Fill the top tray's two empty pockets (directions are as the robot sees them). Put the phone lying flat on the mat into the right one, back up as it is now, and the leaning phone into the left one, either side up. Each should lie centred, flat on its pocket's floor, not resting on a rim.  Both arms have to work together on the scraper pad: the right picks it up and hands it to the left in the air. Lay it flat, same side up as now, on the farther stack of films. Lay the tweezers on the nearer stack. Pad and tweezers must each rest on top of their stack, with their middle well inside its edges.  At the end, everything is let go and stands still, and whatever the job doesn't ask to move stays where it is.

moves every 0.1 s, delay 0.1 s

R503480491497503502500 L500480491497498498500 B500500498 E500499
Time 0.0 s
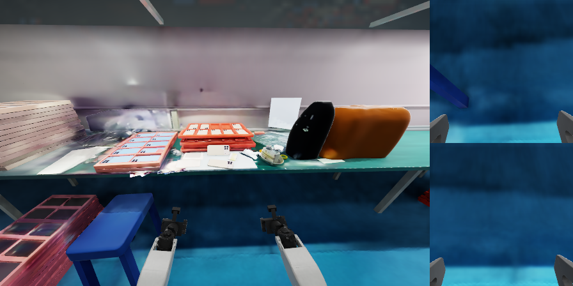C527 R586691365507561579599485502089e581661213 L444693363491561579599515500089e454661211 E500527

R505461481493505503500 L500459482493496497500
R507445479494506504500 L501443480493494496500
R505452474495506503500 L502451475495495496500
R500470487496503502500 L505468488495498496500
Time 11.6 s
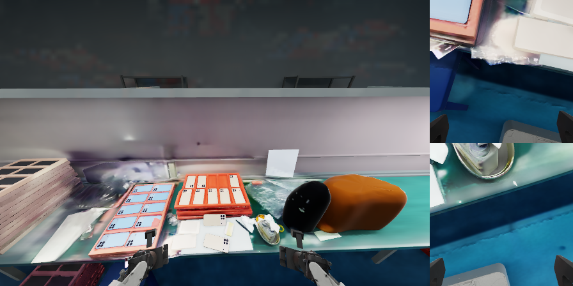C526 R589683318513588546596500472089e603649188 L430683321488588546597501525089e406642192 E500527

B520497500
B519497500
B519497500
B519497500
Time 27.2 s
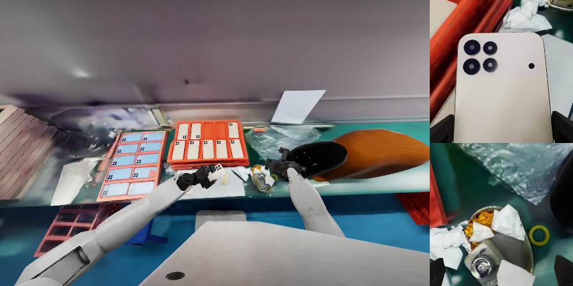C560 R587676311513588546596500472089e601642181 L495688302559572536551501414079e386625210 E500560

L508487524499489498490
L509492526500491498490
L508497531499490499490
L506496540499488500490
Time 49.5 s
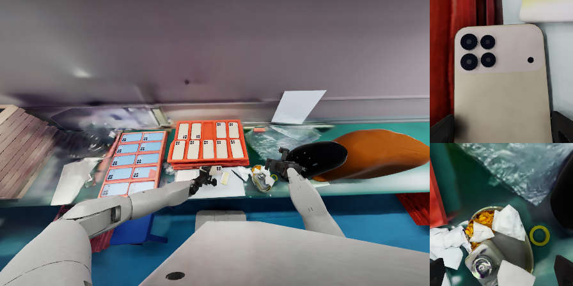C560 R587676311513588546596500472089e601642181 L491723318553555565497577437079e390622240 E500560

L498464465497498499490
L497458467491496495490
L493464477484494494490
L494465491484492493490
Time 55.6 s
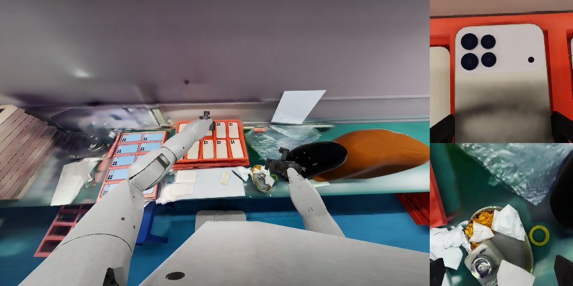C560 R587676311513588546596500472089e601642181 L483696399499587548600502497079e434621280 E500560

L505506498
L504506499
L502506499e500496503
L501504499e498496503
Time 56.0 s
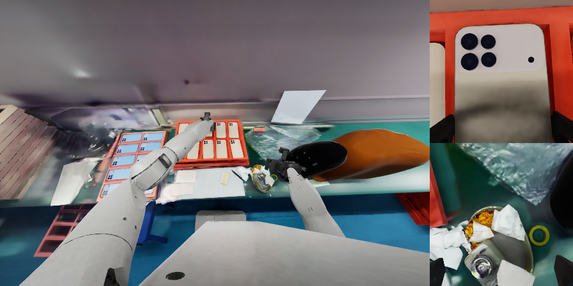C560 R587676311513588546596500472089e601642181 L484699399498587548600504498079e435621281 E500560

hold
L499497503
L500497502
hold
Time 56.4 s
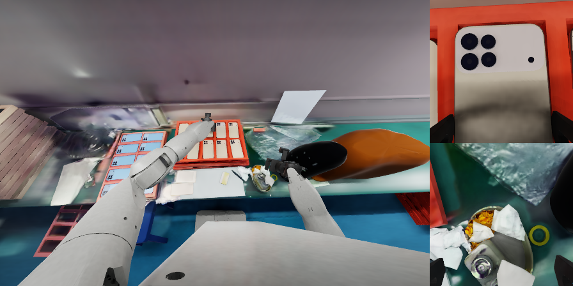C560 R587676311513588546596500472089e601642181 L485699398498588548600504497079e435621281 E500560

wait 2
L501500500
L502501500500500498490
L502502500
L500504499
L499505499
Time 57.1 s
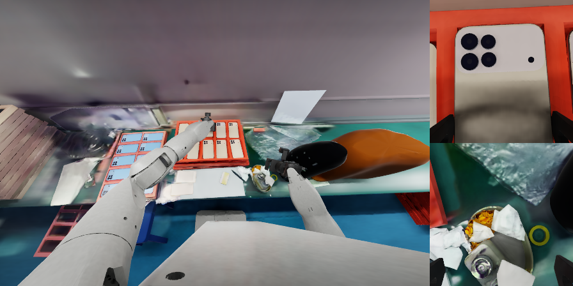C560 R587676311513588546596500472089e601642181 L485699399500587549600502497079e435621281 E500560

L500506498
L501506498
L502506498
L502507498
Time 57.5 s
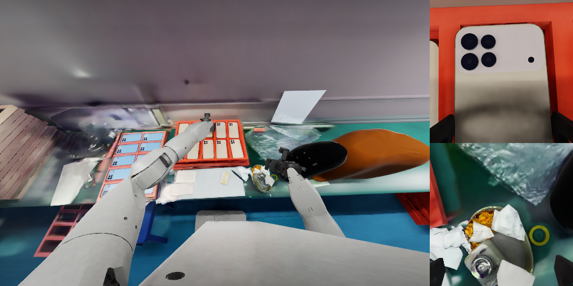C560 R587676311513588546596500472089e601642181 L484701399499587548600502498079e436621281 E500560

L502507498
L501505498
L502503498
L501502499
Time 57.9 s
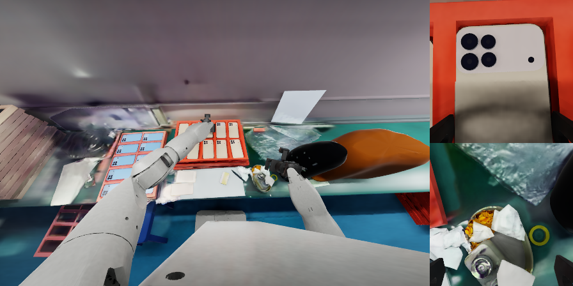C560 R587676311513588546596500472089e601642181 L485702399499588548600502498079e437621281 E500560

L501502499
L501501498
hold
hold
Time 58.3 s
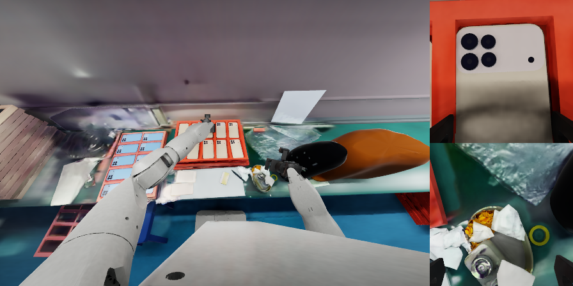C560 R587676311513588546596500472089e601642181 L485703399500588548600502498079e437621281 E500560

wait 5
L501499501
L503499501
L502499501500500500514
L502499501501500500506
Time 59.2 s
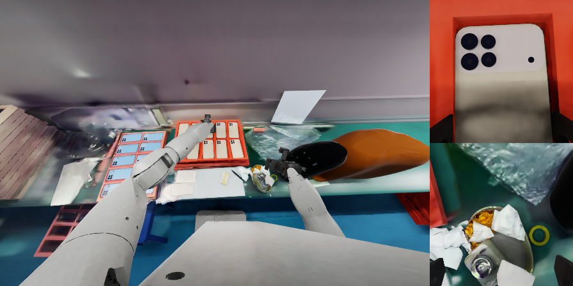C560 R587676311513588546596500472089e601642181 L485703398499588548600502498079e437621281 E500560

hold
hold
hold
hold
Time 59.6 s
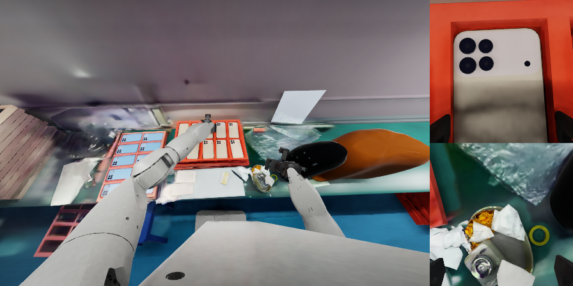C560 R587676311513588546596500472089e601642181 L486702399500587549600502498085e437621281 E500560

L499493499
L499484499
L500471494
L496464489
L493477492
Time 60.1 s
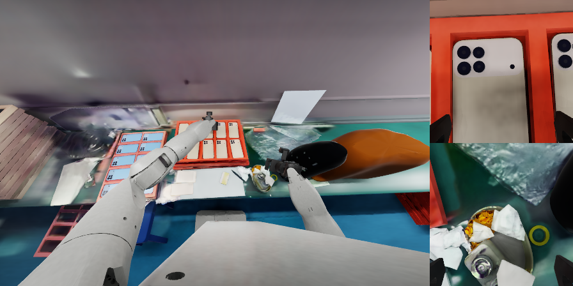C560 R587676311513588546596500472089e601642181 L488690398501586551600501497085e434621281 E500560

L494497494
L495506496
L500505496
L501502497
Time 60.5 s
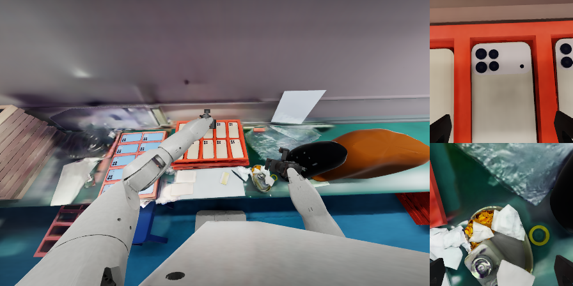C560 R587676311513588546596500472089e601642181 L485689398500586551600502498085e430621279 E500560

L501501498
L501502498
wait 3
B500505500
B500510500
B500515500
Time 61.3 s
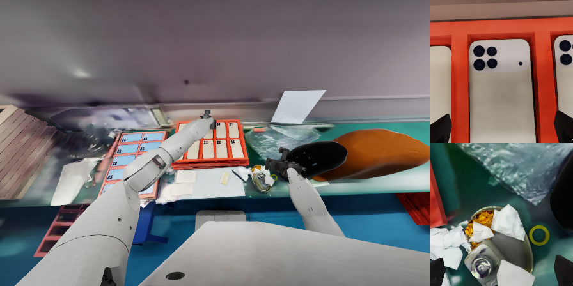C560 R587676311513588546596500472089e600642181 L485689397500586550600501498085e429621279 E500560

B500518500
B500520500
B500520500
B500520500
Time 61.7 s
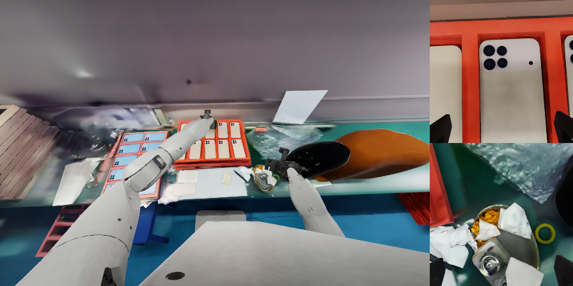C560 R584675315513588546596500473089e599641185 L482689400500586550600501499085e427620282 E500560

B500520500
B500520500
B500519500
B500519500
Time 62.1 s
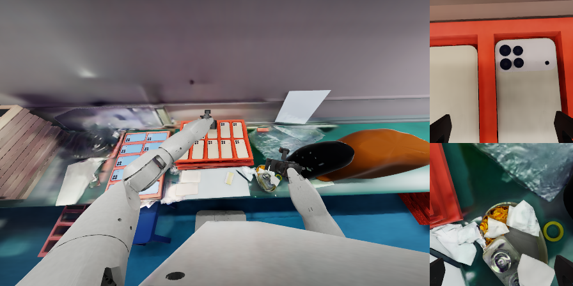C560 R586675311512588546597500474089e603641182 L483688395499586550600501500085e429620276 E500560

B500519500
B500520500
B500520500
B500520500
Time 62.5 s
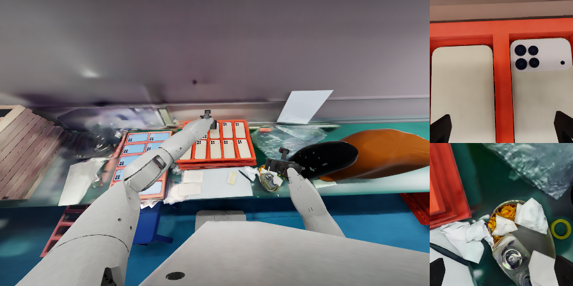C560 R590679311512588546596500474089e606645181 L487692396499586550600501499085e433624277 E500560

B500520500
B500520500
B500520500
B500520500
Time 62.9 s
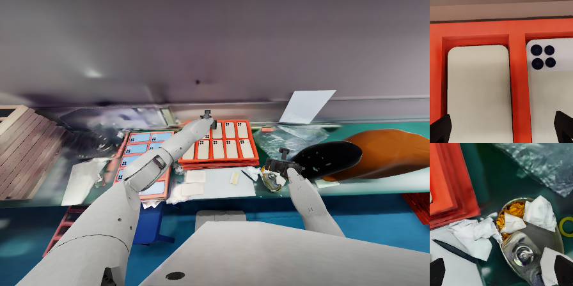C560 R587674312512588546596500474089e603640182 L484688397499586550600501499085e430619278 E500560

B500520500
B500520500
B500519500
B500519500
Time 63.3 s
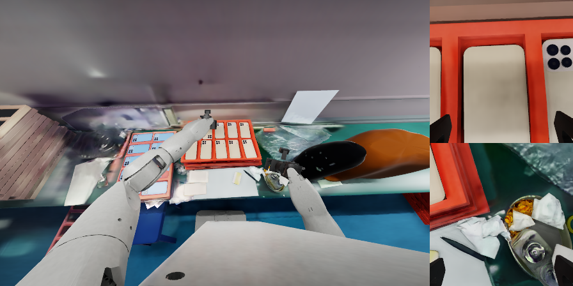C559 R588675315512588546596500474089e604641185 L485689400499586550600501499085e431620281 E500560

B500519500
B500520500
B500520500
B500520500
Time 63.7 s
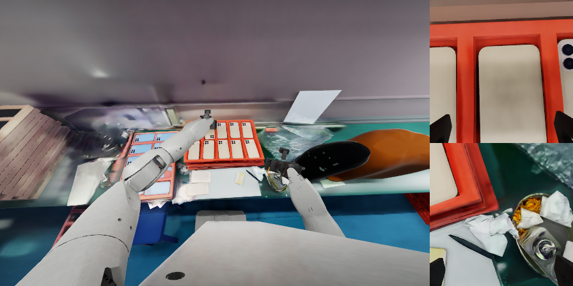C560 R591672314512588546597500474089e607638185 L488685399499586550600501499085e434616280 E500560

B500520500
B500520500
B500520500
B500520500
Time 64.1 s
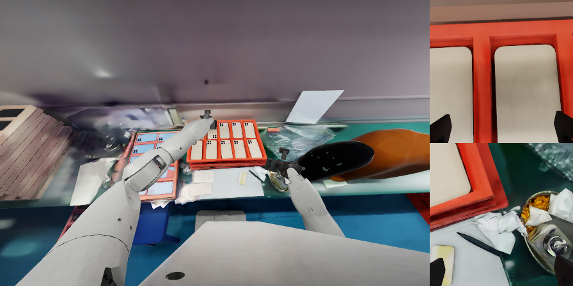C560 R589675311512588546597500474089e605640181 L486688395499586550600501499085e432619276 E500560

B500520500
B500519500
B500514500
B500509500
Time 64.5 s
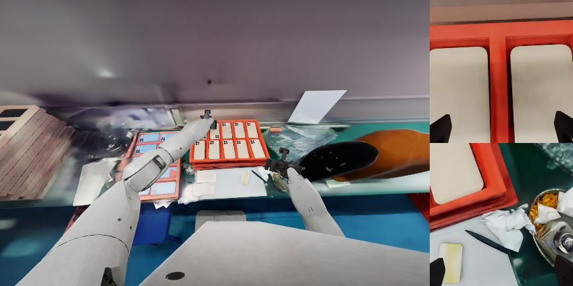C559 R587674313512588546597500474089e604640183 L484687398499586550600501499085e431619279 E500560

B500505500
hold
hold
hold
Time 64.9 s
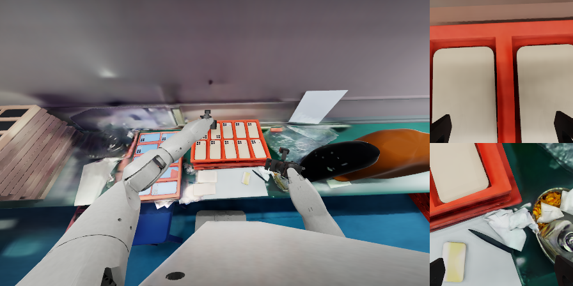C559 R588674313512588546597500474089e607639183 L485687398499586550600501499085e429619278 E500560

R499505499502493501500 L493496489501504500500
R498511499503485501500 L486494478502508499500
R503516496503481499500e580458504 L478494471503509499500
R508518496504480498500e586450511 L469497472503508500500
R505518498505478499500e587444517 L471496472503509500500
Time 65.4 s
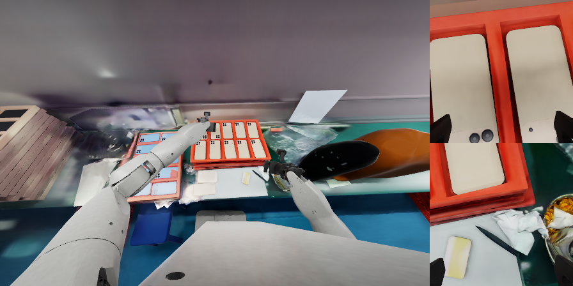C559 R586678313502586550599503490089e620632184 L481685388508585553599499487085e417618272 E500560

R502521497506474500500e585439521 L475495472504509500500
R505523496506472500500e580437525 L478492472504509500500
R506524496507470500500e574438527 L478493472504509500500e458481480
R506525495507468500500e565441528 L478493472503509499500e460480480
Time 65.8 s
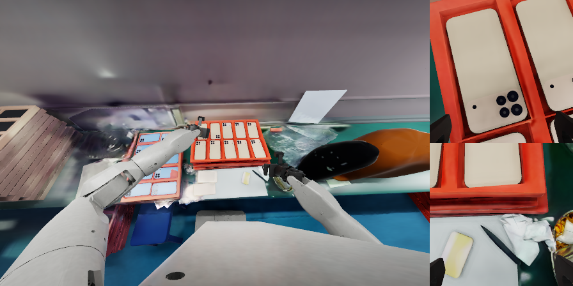C559 R584683313490584554599506509089e637621188 L474684376517582555596498473084e401614263 E500560

R506525496507467500500e555446528 L475492474504509500500
R507525496507468500500e545454527 L474488477505508499500
R509523496506470499500e534463525 L477491474504509499500
R511521498506474499500e523475522 L478494471503509500500
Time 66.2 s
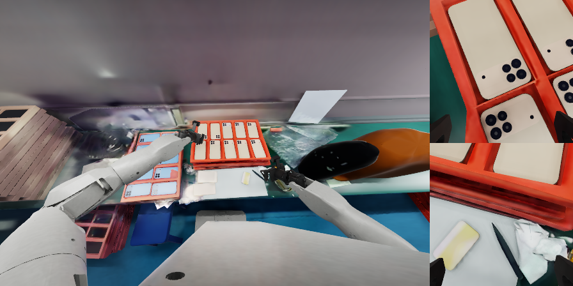C559 R581691310467578553589507545089e650609195 L467680366526578556592498460085e387607254 E500560

R511517503506481499500 L478495471503509500500
R505516506506483500500 L478493472504509499500
R500519503505483501500 L477492473504508499500
R502527503504485500500 L477493473503508500500
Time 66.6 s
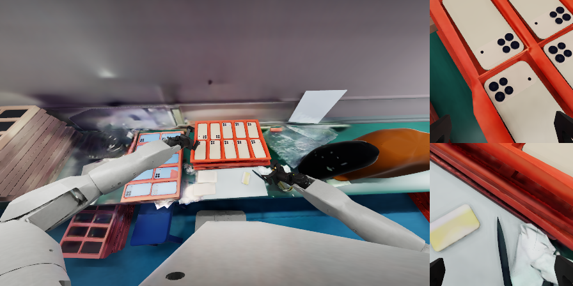C559 R583700310453575547573503568089e654605201 L460678355535575556586499449085e377599246 E500560

R502530505504488500500 L480495475503508500500
R499522506504492501500 L485495483502506500500
R497518504502498501500 L489496488502504500500
R499517503501502501500 L492496491502503500500e493494489
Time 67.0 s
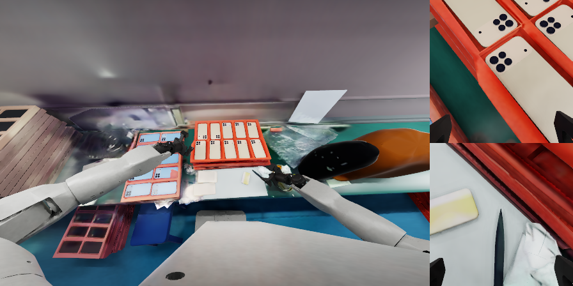C559 R584710311448573545565500576089e651610204 L452676348539574555581501442084e370593240 E500560

R497515503500503501500 L495497491501503500500
R498514501500503500500 L496500490
R499510502 L497499492501502499500
R499508502500502500500 L497497496
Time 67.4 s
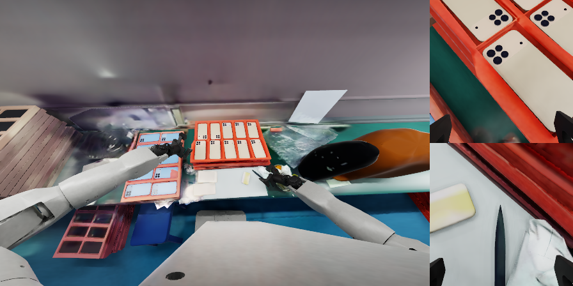C559 R584715311449572546567500574089e648613204 L453676344542573554579500439085e368592237 E500560

R499507502 L495498496501501500500
R499507502501502500500 L497498496501502500500
R499507502 L498497496
R499507501 L497498496
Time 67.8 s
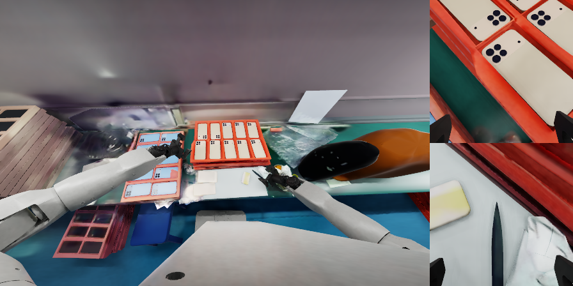C559 R584718311450572548569500573089e646615204 L451675343543572554578500437085e367590236 E500560

R499504501 L498499497
R499500502
R499498502
hold
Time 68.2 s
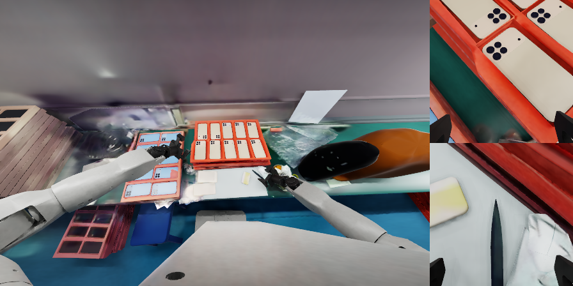C559 R584719311450572548569500572089e645616204 L451675342543572554578500437084e367589235 E500560

hold
hold
R497501501500501500478
R496504502500501500478
R495505503500500500490
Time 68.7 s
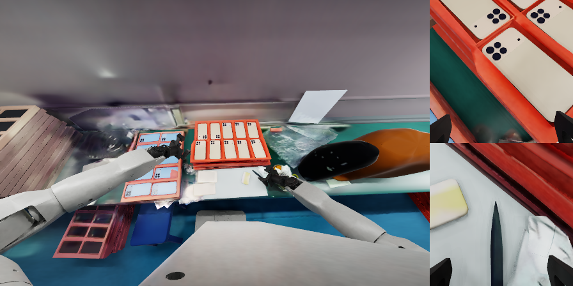C559 R583720312450572548569500572065e644617204 L451675342543572554578501437084e367589235 E500560

R496505503
R497504503499500500478
R496505503499500500478
R495505502500500500489
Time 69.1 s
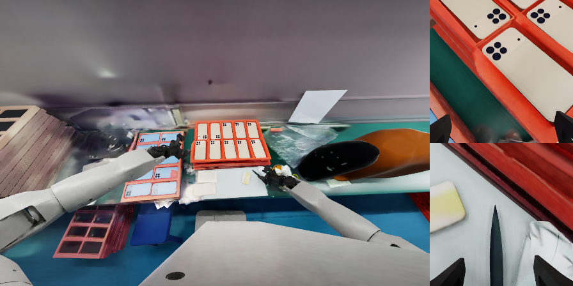C559 R582722314450572548569499572042e642619205 L451675342543572554578501437084e367589235 E500560

R495504502
R497506501499500500486
R498507501499500500486
R498506503500500500493
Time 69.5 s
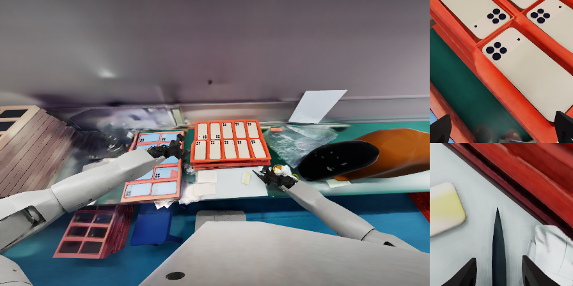C559 R580724314450572548569500572033e641620206 L451675342544572554578501437084e367589235 E500560

R497505502
R497506500
R498507499
R500508499
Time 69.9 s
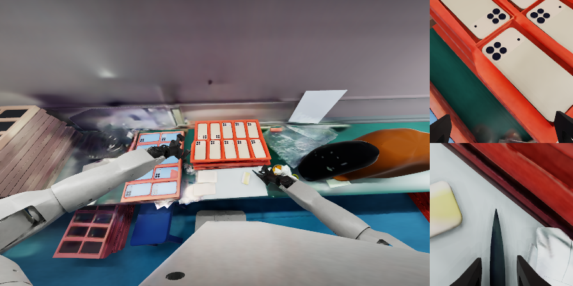C559 R580726315450572548569499572029e639622207 L451675342544572554578501437084e367589235 E500560

R499506499
R500503499
hold
hold
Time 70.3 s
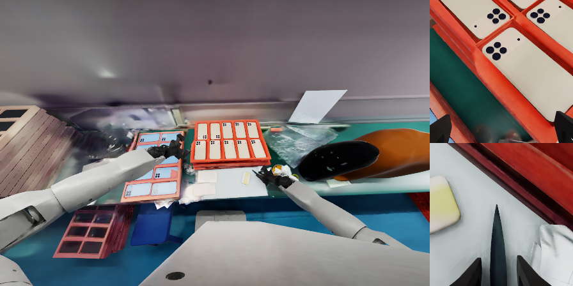C559 R580728315450572548569500572029e638623207 L451675342544572554578501437084e367589235 E500560

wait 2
R500500500500500500471
R500500500500500500471
R499499500500500500486
R499499500500500500488
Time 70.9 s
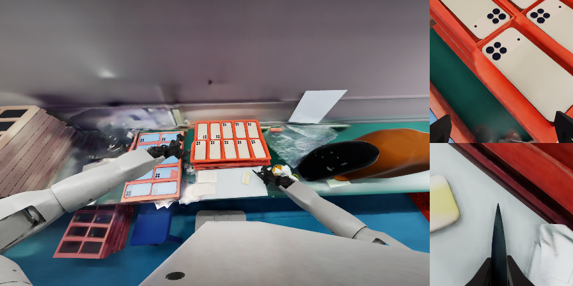C559 R580728315450572548569500572013e638623207 L451675342544572554578501437084e367589235 E500560

R500499500500500500488
R500499500500500500488
R499491500
R500484500
R483476495500494500490
R472474491500490500490
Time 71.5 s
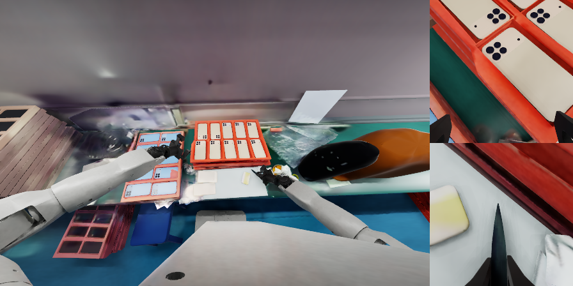C559 R576724314449572547567500574013e639622207 L451675342544572554578501437084e367589235 E500560

R465480490500490500490
R465487492500492500490
R465490493500493500490
R462490493500493501490
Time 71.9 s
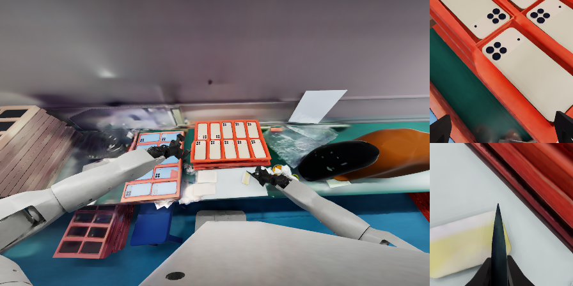C559 R563719310444573540557500582013e640621208 L451675342544572554578501437084e367589235 E500560

R461490493500493501490
R463490493500493501490
R463491493500493501490
R463492493501493500490e487510502
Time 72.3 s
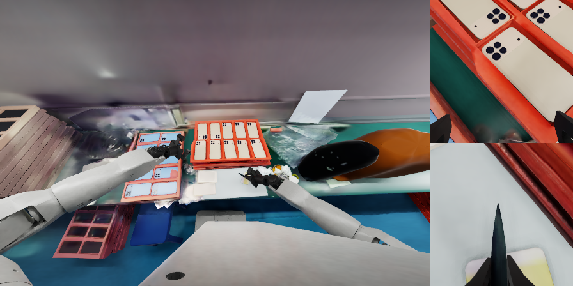C559 R549716306440572533549500587013e636624210 L451675342544572554578501437084e367589235 E500560

R462492493501493500490e485511502
R460493490500493501490
R461494490499493501490
R463494493500494501490
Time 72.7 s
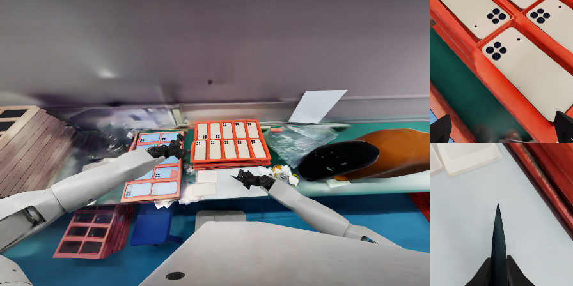C559 R536715302437573528541500591013e632628211 L451675342544572554578501437084e367589235 E500560

R462494495501494501490
R462495493500493501490
R461496491500493501490
R463497493500493500490
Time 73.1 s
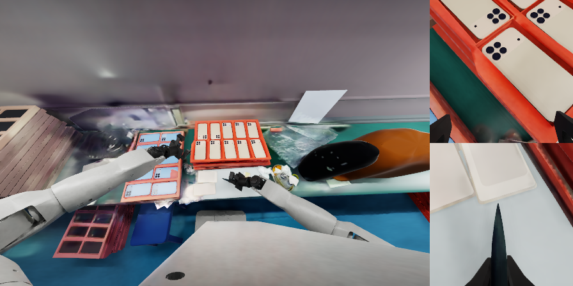C559 R519714298434572521530500595013e625633215 L451675342544572554578501437084e367589235 E500560

R463498493500493500490
R463498493500494501490
R464500493501494500490
R464502491500493500490
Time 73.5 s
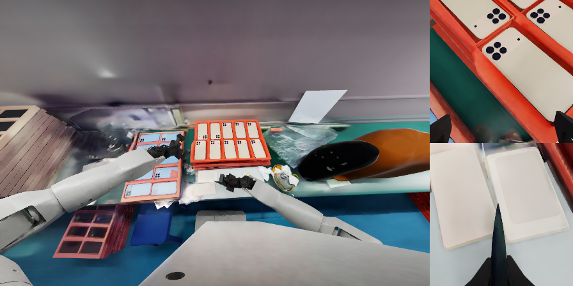C559 R504714294432572514521500598013e618637219 L451675342544572554578501437084e367589235 E500560

R463501491500493500490
R464501493500494500490
R464501493500494501490
R465502493500494501490
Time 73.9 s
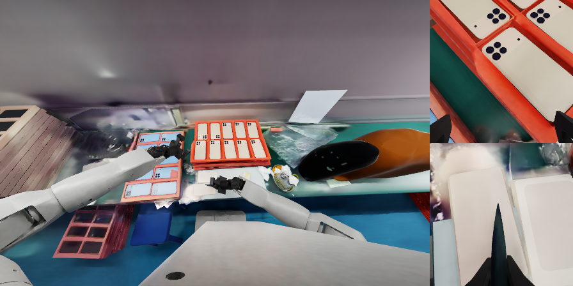C559 R490716289431572507511500599013e610640223 L451675342544572554578501437084e367589235 E500560

R478500496500496500490
R485505499500497500490
R489512498e485505500
R491516499500498499490e484505499
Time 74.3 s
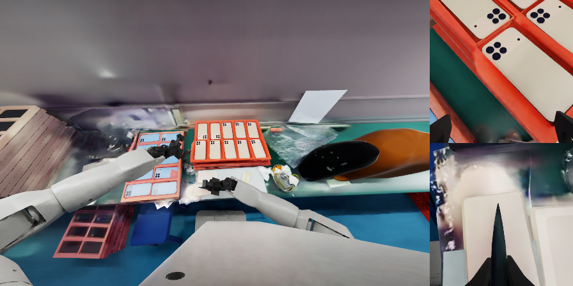C559 R483719288431572504506500600013e603642225 L451675342544572554578501437084e367589235 E500560

R490510496
R492507496
R497508498
R501510500
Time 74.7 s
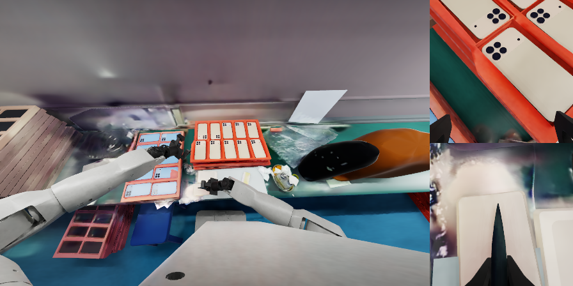C559 R480722288431572503504500600013e600644226 L451675342544572554578501437084e367589235 E500560

R502509499
R500507499
R499507499
R499507499
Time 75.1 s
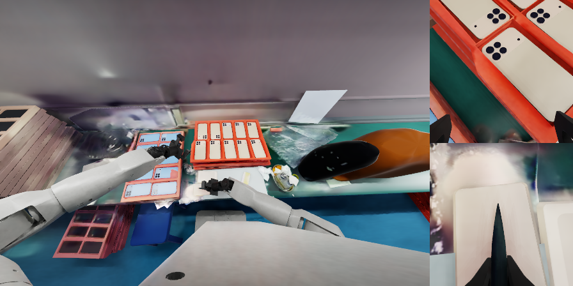C559 R480726287431572502504501600013e598644226 L451675342544572554578501437084e367589235 E500560

R500504500
hold
hold
hold
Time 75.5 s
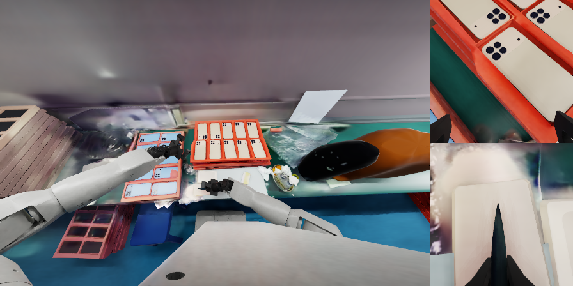C559 R480727287431572502504501600013e598644226 L451675342544572554578501437084e367589235 E500560

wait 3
R500499500500500500520
R500499500500500500520
R500499500500500500517
hold
hold
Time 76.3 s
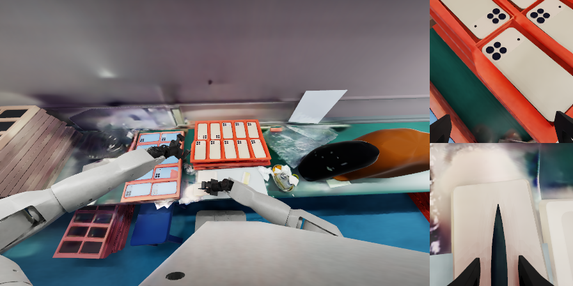C559 R480727287431572502504501600031e598644226 L451675342544572554578501437084e367589235 E500560

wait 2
R500490500
R500481500
R511470499500504501500
R524466499501509501500
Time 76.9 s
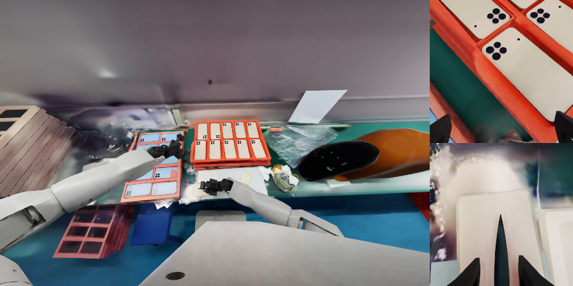C559 R479720287430571504505500600031e601643223 L451675342543572554578501437084e367589235 E500560

R539481500500513500500
R543496499499514500500
R536503498499512500500
R534501498499512500500
